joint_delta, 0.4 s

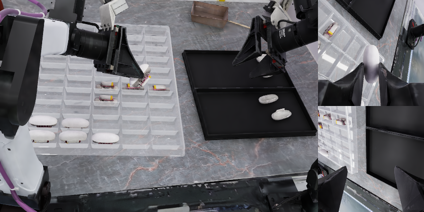R joints 1 92 68 -43 -35 11, 326 -197 133, 31 58 -76, 4 -80 -60, 76. L joints -13 88 50 -9 61 -1, 282 87 148, 12 -93 -34, -67 -33 66, 22. Camera -266 190 713, 61 -20 -77, -12 -98 16

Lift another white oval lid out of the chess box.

R493578594355693333501 L491518579185441867478
